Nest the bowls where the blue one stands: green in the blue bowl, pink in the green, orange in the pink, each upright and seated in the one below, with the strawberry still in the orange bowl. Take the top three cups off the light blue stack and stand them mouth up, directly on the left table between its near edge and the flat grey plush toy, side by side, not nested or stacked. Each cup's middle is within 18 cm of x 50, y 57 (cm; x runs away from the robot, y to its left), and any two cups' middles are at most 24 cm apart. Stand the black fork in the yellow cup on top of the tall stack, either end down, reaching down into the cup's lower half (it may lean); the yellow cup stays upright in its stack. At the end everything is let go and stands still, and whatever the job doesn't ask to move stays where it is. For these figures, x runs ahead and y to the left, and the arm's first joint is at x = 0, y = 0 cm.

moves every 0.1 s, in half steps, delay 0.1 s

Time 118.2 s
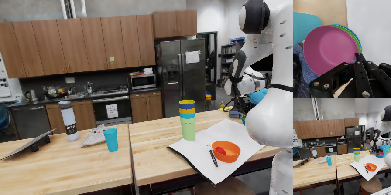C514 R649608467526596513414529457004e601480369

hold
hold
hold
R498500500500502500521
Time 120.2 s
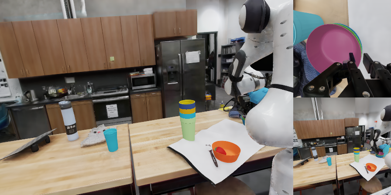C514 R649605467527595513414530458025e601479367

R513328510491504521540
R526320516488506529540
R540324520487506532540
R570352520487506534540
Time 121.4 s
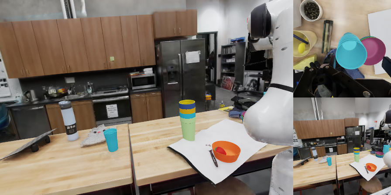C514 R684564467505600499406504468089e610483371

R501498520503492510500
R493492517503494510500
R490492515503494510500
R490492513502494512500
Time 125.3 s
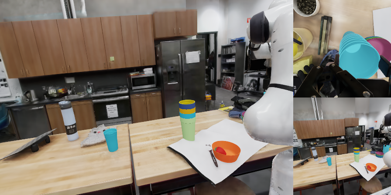C514 R685576470500600500406500465074e614487376

R498498500500500500460
R498498500500500500460
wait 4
R500486500
R500472500
R500438500
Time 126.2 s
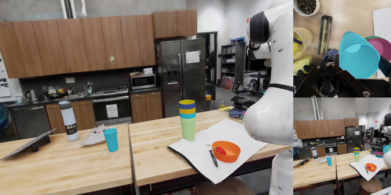C514 R685576470500600500407500464074e613486376

R500406498
R499380496
R501368494
R505380493
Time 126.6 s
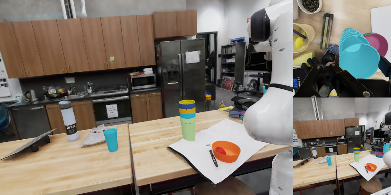C514 R684564471500600502407501464074e613485374

R509396491494502499490
R511426492492504499490
R513448492492504499490
R513472492492504499490
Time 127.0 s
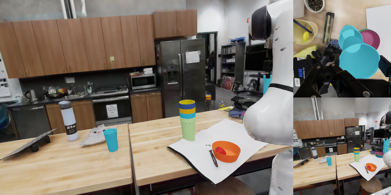C514 R683549471500600503407501463074e612484372

R516486490492504499490
R516494490492504499490
R516498490492504499490
R515498492492504499490
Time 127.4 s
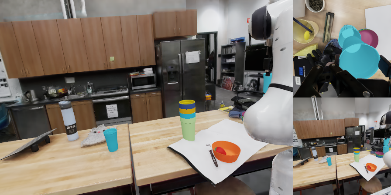C514 R683547471500600503407501463074e612484372

R517498492492504499490
R517498494494504499490
R514498498494504497490
R510500499
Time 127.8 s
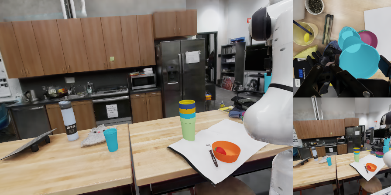C514 R684546470499600501407500464074e613485373

R504500501
hold
hold
hold
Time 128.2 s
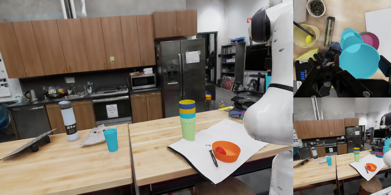C514 R686547470500600499406500465074e614486374

R496498499
R496498499
R496498499
R496500499
R496500499
R496500499
R481494493
R468486485
R430476468
R396470448
R361470429
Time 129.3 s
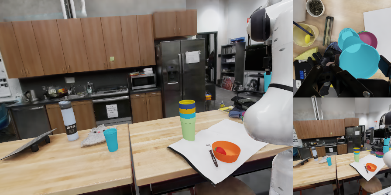C514 R682545470501600499406501465074e611484372

R339474414504498503490
R328488404
R325500400506496503490
R326516402506496501490
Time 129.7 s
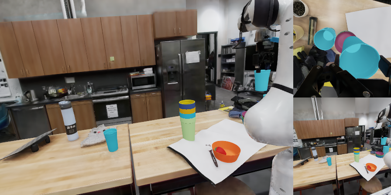C514 R660539461500600497407499464074e603476358

R328526406506496499490
R331534413508498499490
R332538417508498499490
R334542421508498499490
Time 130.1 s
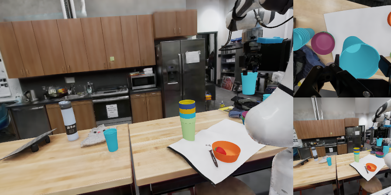C514 R634540450499600496407498463074e596472339

R337544424508498497490
R339546428508498499490
R338548432510498499490
R338550436510498501490
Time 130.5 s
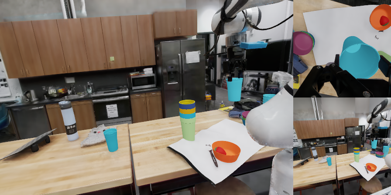C514 R609544440501600496408500461074e591472324

R335550437510498503490
R333552439509498505490
R333552441509500507490
R334554443507500507490
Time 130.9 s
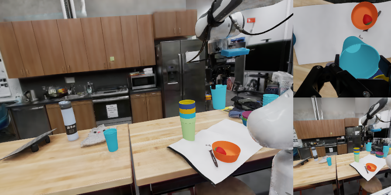C514 R584550431504600497409502459074e589474314

R336554446507500507490
R338554448507500509490
R338556450507500509490
R337556454505502509490
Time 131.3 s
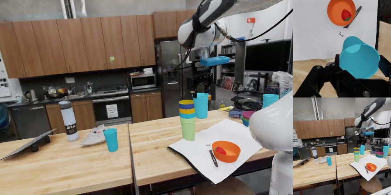C514 R558556423504600498410502457074e589475310

R337556456505502509490
R336556462503502508490
R333558467501502508490
R330558473499502508490
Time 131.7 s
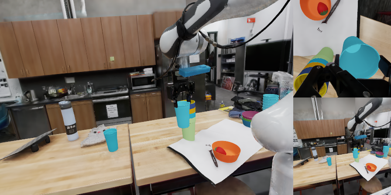C514 R534563416504600501410504456074e587475311

R325554480497502508490
R318552487495502509490
R315550495495500509490
R315552505495500507490
